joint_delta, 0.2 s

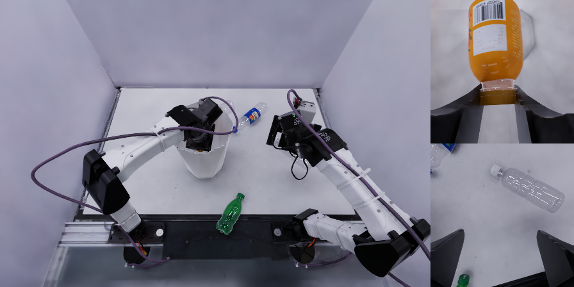R joints 27 65 67 -55 30 33, 269 -246 236, 69 -22 -69, -29 -96 1, 93. L joints -45 98 91 -63 -13 -31, 276 64 182, 40 -6 -91, -19 -98 -2, 38. Camera -111 9 854, 51 0 -86, 0 -100 0

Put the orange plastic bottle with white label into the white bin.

L495506441563481475462
